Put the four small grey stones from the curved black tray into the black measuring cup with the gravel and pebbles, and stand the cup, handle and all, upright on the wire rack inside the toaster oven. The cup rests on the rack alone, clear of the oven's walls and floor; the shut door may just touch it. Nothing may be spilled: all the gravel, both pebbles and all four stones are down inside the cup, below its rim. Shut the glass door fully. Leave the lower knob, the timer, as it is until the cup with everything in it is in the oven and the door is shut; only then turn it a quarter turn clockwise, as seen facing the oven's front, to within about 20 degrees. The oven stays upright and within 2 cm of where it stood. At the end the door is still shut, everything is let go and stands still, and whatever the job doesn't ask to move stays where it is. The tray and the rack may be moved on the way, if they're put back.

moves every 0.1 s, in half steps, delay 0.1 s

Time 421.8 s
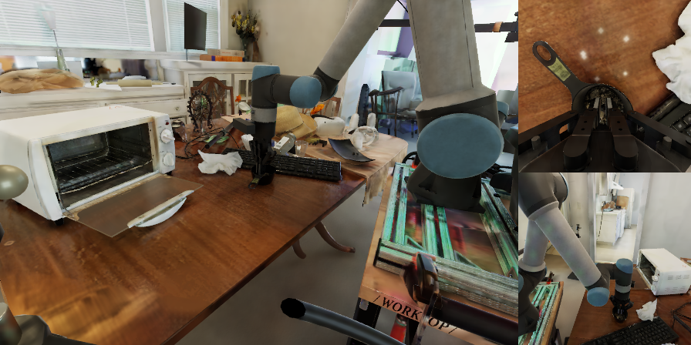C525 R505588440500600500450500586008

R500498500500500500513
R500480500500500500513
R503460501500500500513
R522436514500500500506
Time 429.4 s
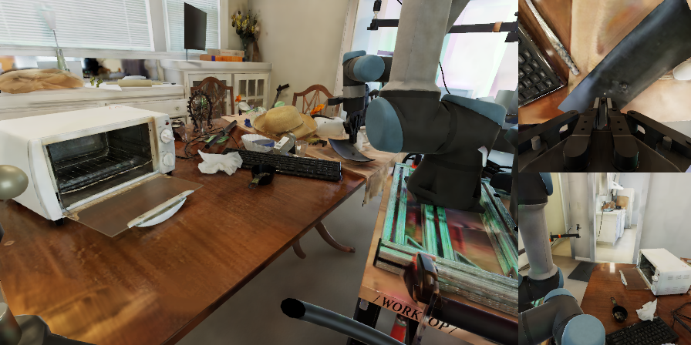C525 R593574488515599494566494575008

R495496504
R497498503
hold
hold
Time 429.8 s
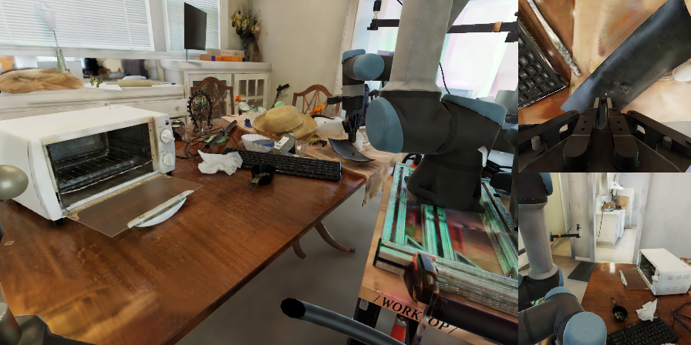C525 R592573488515599494566494575008

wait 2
R489502501500498500492
R454506497501492502492
R400510489503486503492
R338516473505478506492
R278520448507470510492
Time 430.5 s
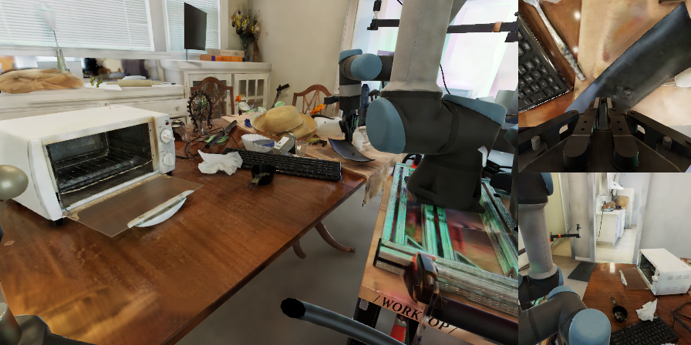C525 R587573488515599496564494577008

R230526415506464513492
R280522423503470512492
R261524392503466512492
R255526359501464513492
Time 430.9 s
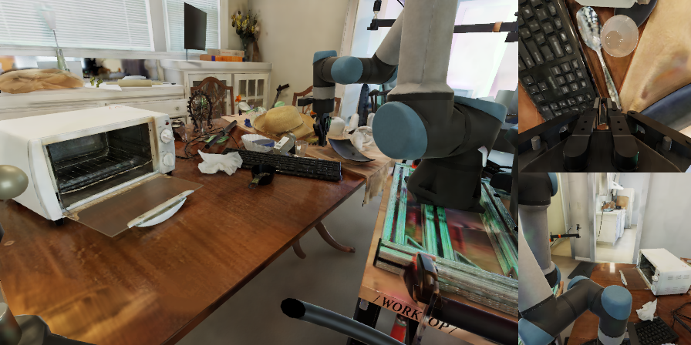C525 R559576481510599500554495584008

R306520380501472511492
R296522347499470512492
R304524326499468512492
R348520356497474508492
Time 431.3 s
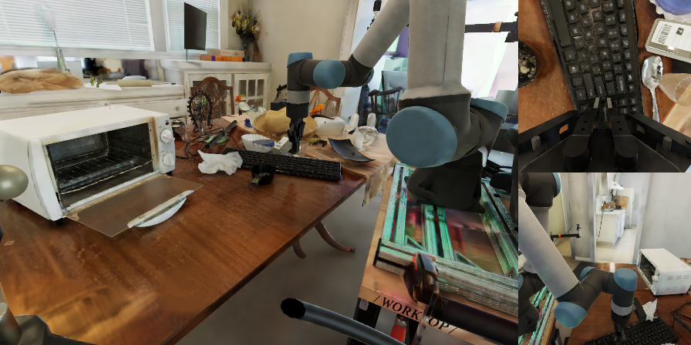C525 R533578466505600502542496591008

R358520345497474508492
R380518355496478506492
R406516376496482506492
R435512411497488503492
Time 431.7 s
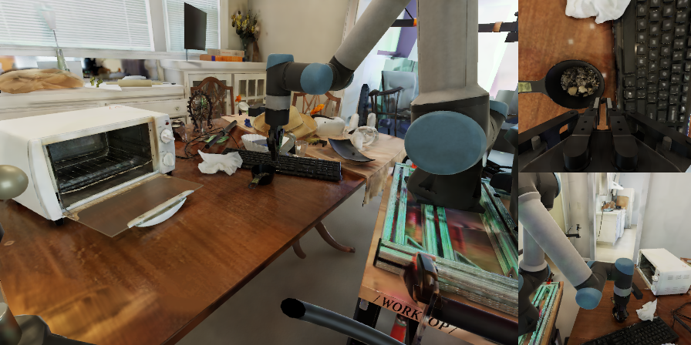C525 R515580448502600501532499595008

R463508444499492503492
R481506469
R491504484
R497504493
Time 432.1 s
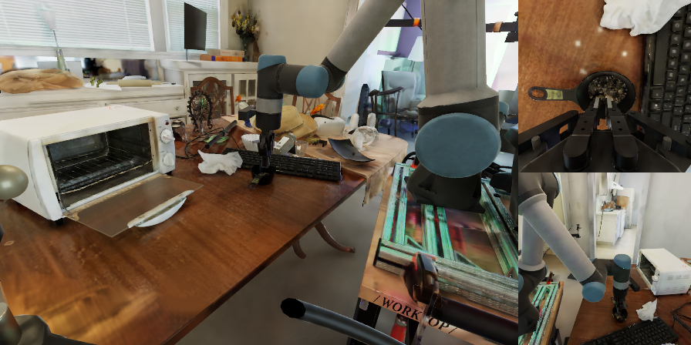C525 R509581440500600500528500596008

R500504496
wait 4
R502512499
R501536502
R501546502
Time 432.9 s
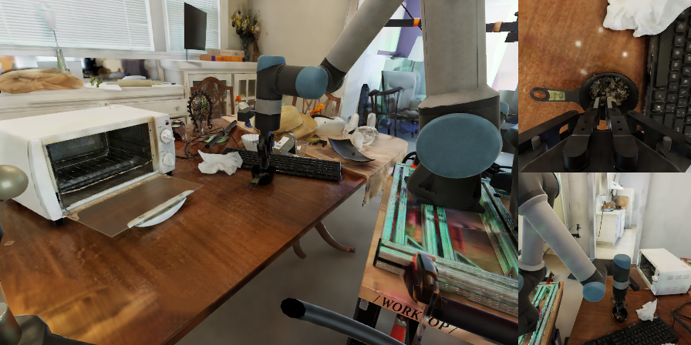C525 R508582439500600500528500596008

R501542502
R501530502
R503518501
R503508501
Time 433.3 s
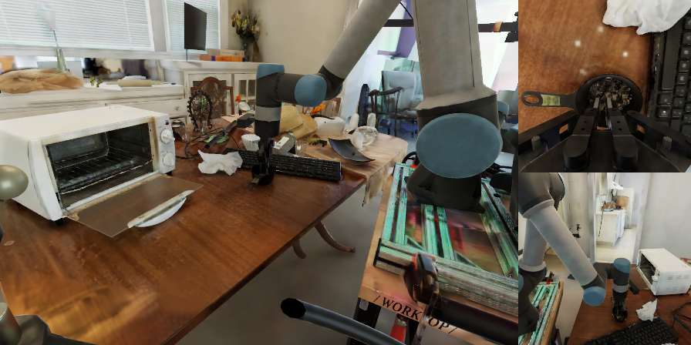C525 R508587439500600500528500596008

R503504501
hold
hold
hold
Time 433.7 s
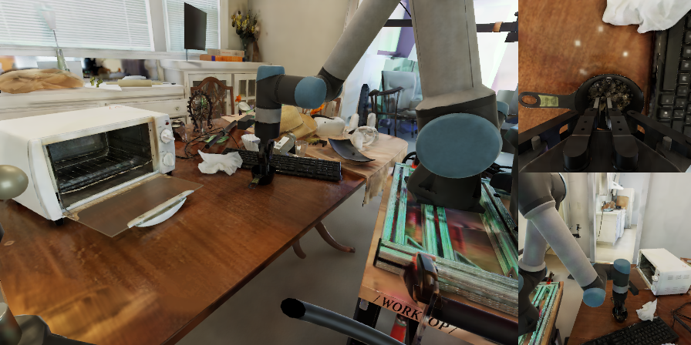C525 R508588439500600500528500596008

hold
R500498500500500500514
R500498500500500500513
R500478500500500500513
R501458502500500500513
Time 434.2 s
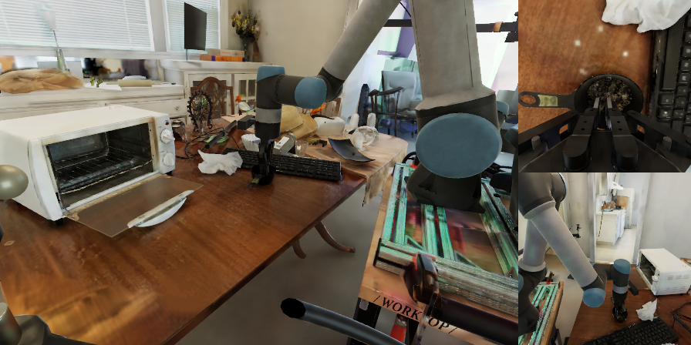C525 R508588439500600500528500596011

R520436515500500500506
R539418528
R550418537
R556424540
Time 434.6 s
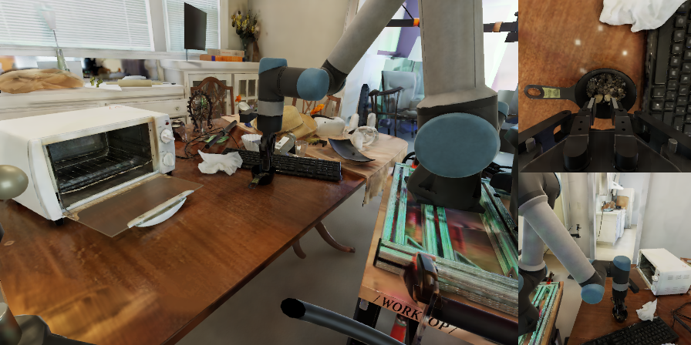C525 R511582440500600500528500596021

R545444530
R529464520
R516480510
R509490505
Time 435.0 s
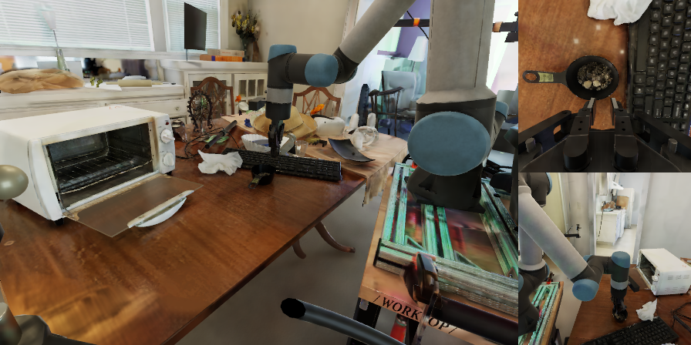C525 R516574444500600500528500596021

R503494503
R503496501
hold
hold
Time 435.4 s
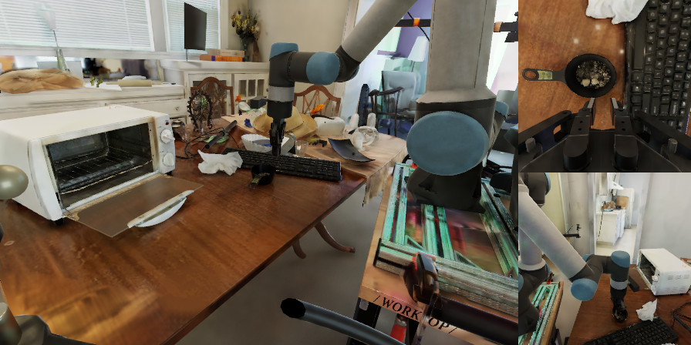C525 R517573445500600500528500596021

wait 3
R505502511500502500500
R526504543500508500500
R561508591501518497500
R606514640503530497500
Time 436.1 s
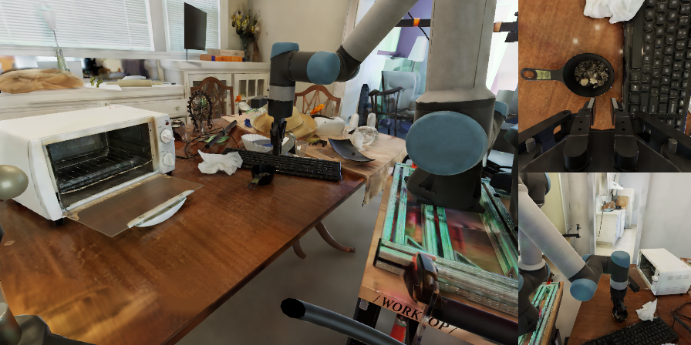C525 R518573446500600500529500596021

R657518683502542495500
R636516653502536495500
R676518668501542493500
R713520671499548494500
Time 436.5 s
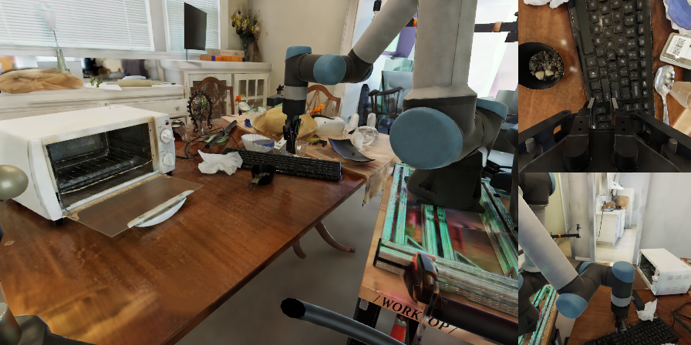C525 R532575465502600501542498591021

R678518634499540494500
R714520635499544494500
R739520623498548492500
R695518593497538495500
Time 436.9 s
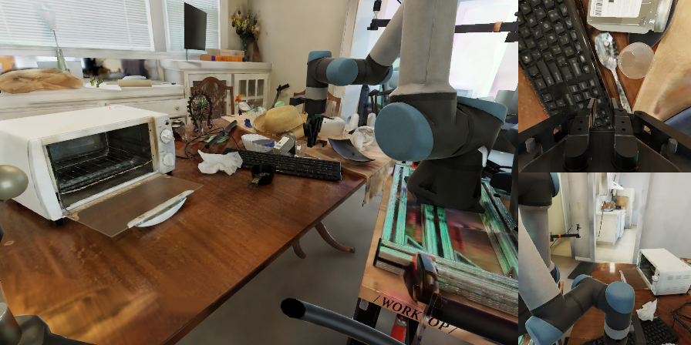C525 R555576483504600500558497582021

R713518580497540495500
R710518564497538495500
R701516549497536495500
R665514534497530495500
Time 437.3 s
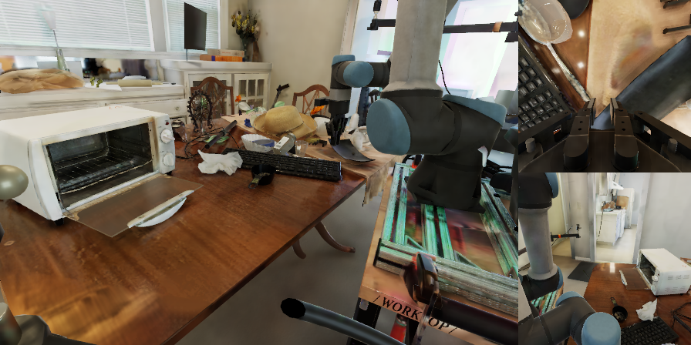C525 R581578494506600499571496571021

R615510520498520496500
R569508510497512499500
R537506505497506499500
R519504502
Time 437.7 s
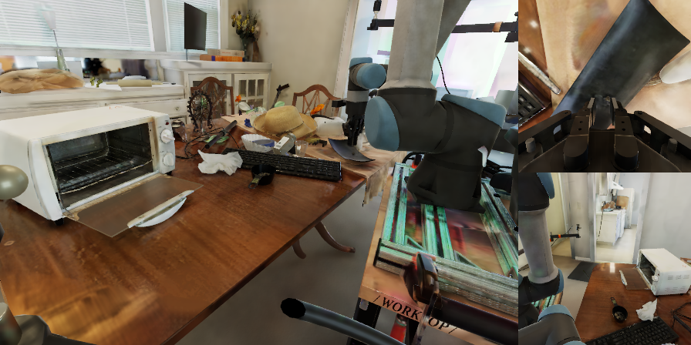C525 R597579497508600497577496563021

R509504500
R505502502
R503502503
hold
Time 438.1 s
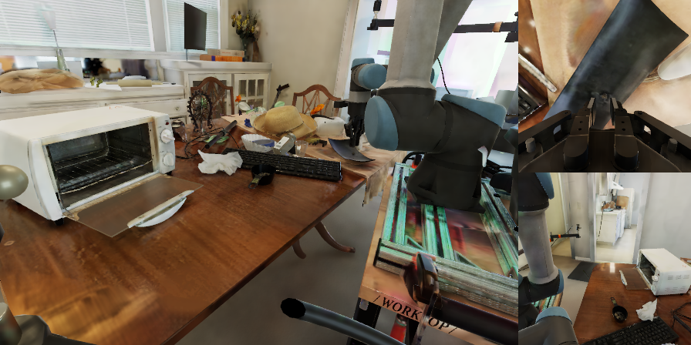C525 R598580497508600496578496563021

hold
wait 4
R500516500
R502546499
R502562499
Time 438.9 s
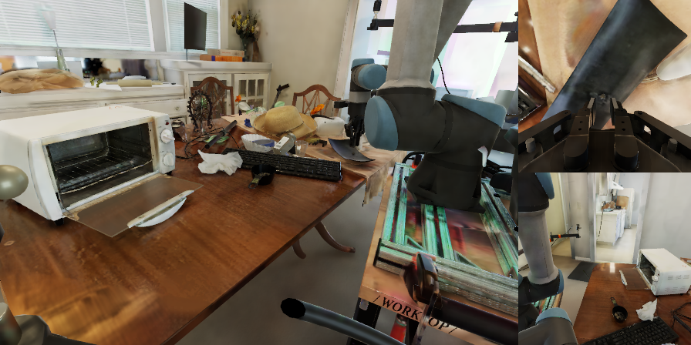C525 R599580498508600496578496563021

R503556497
R502540495
R502524495
R499514494
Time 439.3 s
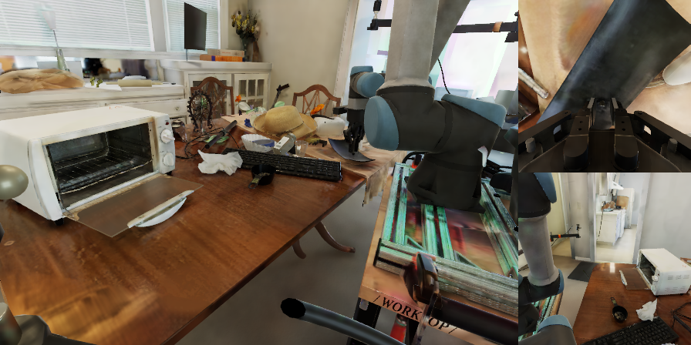C525 R599586498508600497578496563021

R499508494
R499506494
R500504496
hold
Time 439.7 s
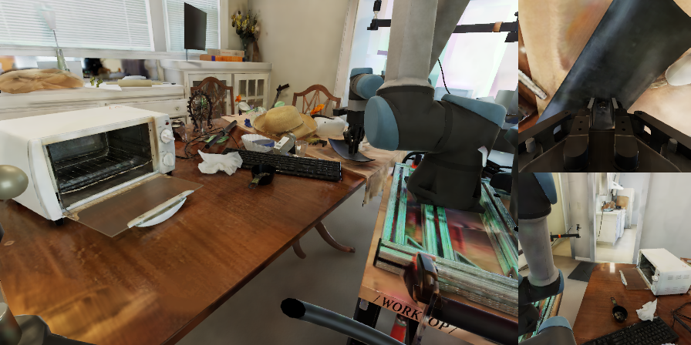C525 R599588498508600496578496563021

hold
hold
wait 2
R500498500501500502479
R500498500501500502479
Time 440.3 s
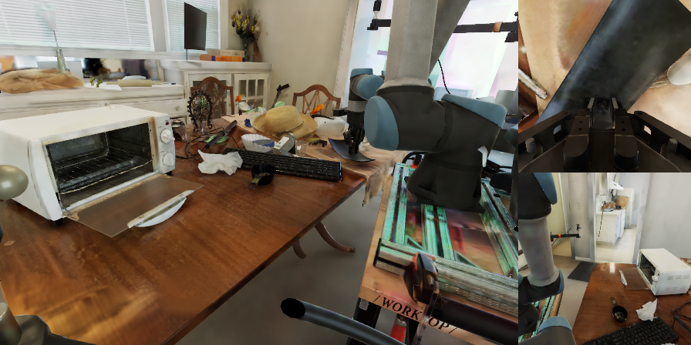C525 R599588497508600496578496563021

R500498500500500500479
hold
R499496503502500499491
R499496503502500499493
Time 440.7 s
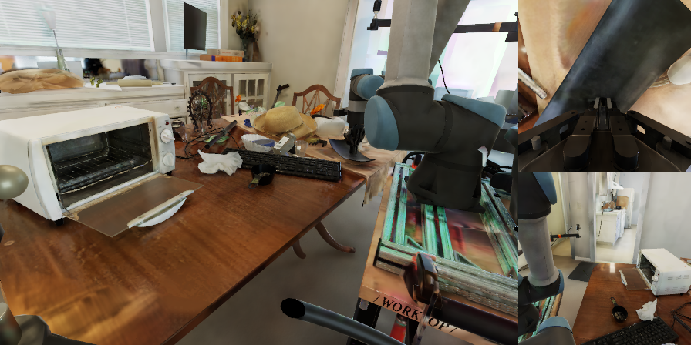C525 R599588497507600496578497563007

R495478498502500499493
R489460496500500500493
R464438479
R441422463
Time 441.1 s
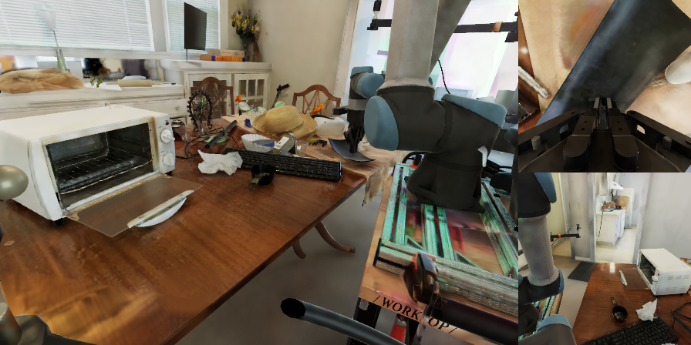C525 R598586497508600497578496563007

R431420459
R428426458
R446446468
R463466477
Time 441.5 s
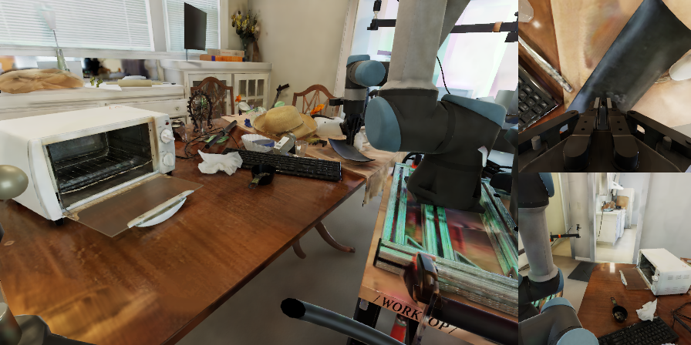C525 R591576493508600497578496563007

R480482485
R490492492
R494498496
R497500497
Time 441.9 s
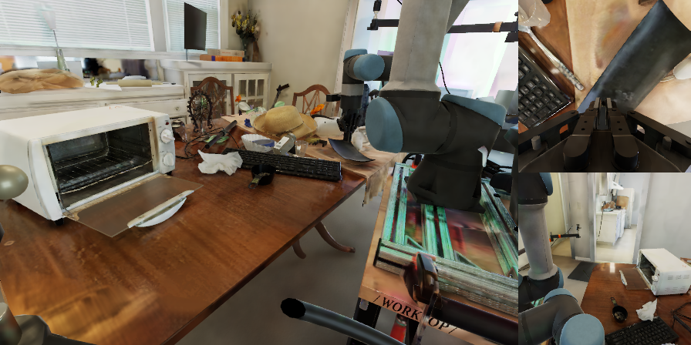C525 R588573491508600497578496563007

hold
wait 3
R491502500
R456506496503500501493
R406510486
